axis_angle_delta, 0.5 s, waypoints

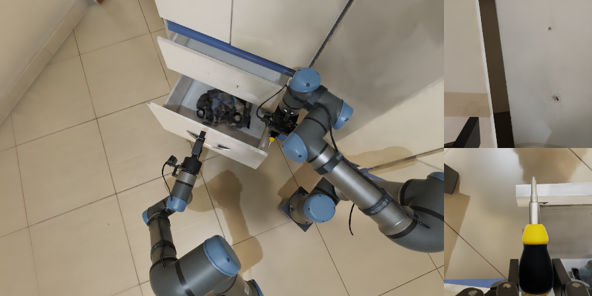R 350 -377 403, -7 18 -98, 94 33 0, 27. L 558 -176 369, 43 -90 2, -11 -3 99, 88. Camera 293 -14 1269, 18 -19 -97, -71 -70 0

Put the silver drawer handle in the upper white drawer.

right position: 0.0 0.0 0.0; gripper: 0.0
left position: -2.1 4.8 -19.3; rotation: -0.16 0.47 0.87 12.7
